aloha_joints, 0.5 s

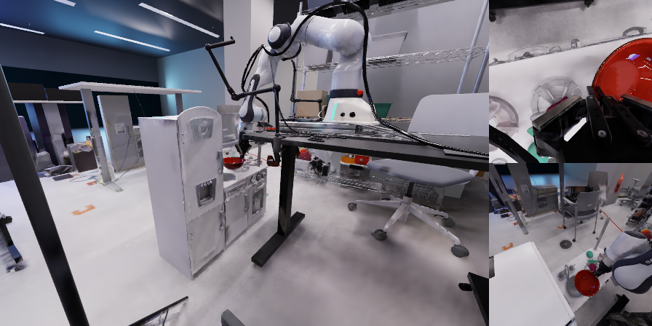R joints -7 66 10 -107 2 173 1, 540 71 112, -1 17 -99, 9 98 16, 7. Camera -240 977 434, 62 -73 -29, -77 -64 0
[-0.116, 1.158, 0.173, -1.867, 0.035, 3.013, 0.009, 0.08]

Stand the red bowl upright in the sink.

[0.004, 1.338, 0.138, -1.646, 0.047, 3.003, 0.092, 0.00]
